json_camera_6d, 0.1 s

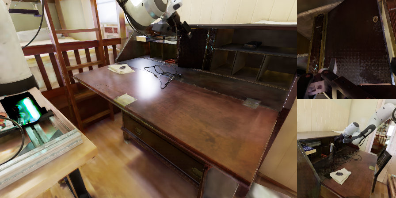R 214 -358 834, 67 44 60, -43 -42 80, 88. Camera 274, -2 -88 -48
{"arm": {"position": [0.214, -0.358, 0.834], "rotation": [-0.606, 0.790, 0.091, -0.433, -0.423, 0.796], "gripper": 0.088}}

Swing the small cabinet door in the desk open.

{"arm": {"position": [0.222, -0.364, 0.825], "rotation": [-0.607, 0.792, 0.071, -0.455, -0.420, 0.785], "gripper": 0.088}}
